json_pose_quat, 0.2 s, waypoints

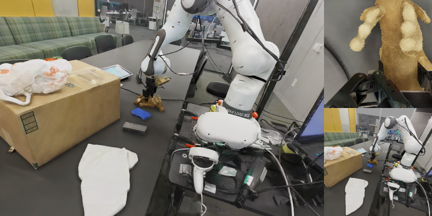R 484 -298 47, 0 1 -100, 29 96 1, 45. Camera 177 688 602, 17 -84 -51, -95 -29 15
{"arm": {"position": [0.484, -0.298, 0.047], "rotation": [0.000, 0.146, 0.989, 0.005], "gripper": 0.045}}

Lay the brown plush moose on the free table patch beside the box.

{"arm": {"position": [0.483, -0.298, 0.048], "rotation": [-0.001, 0.147, 0.989, 0.004], "gripper": 0.084}}
